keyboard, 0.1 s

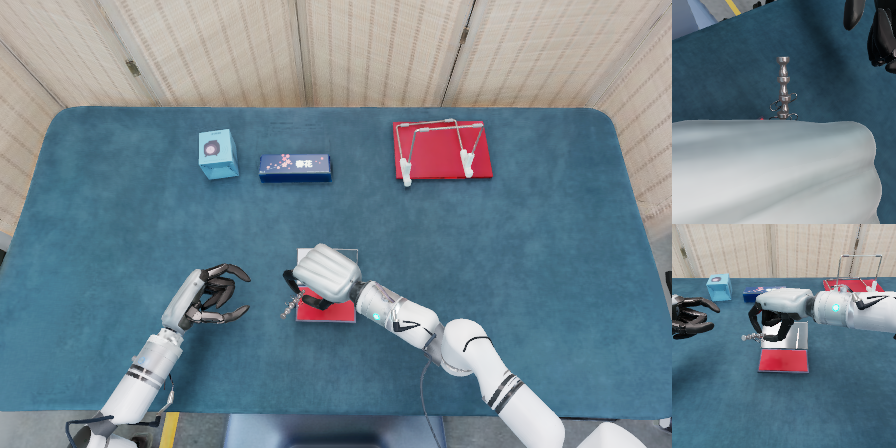R -72 777 179, -57 74 -36, -73 -26 63, 9, tips -12 99 105, -33 115 132, -34 87 88, -48 86 75, -63 84 62. L -163 719 167, 100 -7 5, -5 -1 100, 42, tips 9 99 117, 29 134 138, 35 91 91, 42 91 65, 60 93 55. Camera 867, -1 92 38, 100 1 0

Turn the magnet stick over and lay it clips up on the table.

R> r1 s1 k2 e2 j2 x9 L> x2
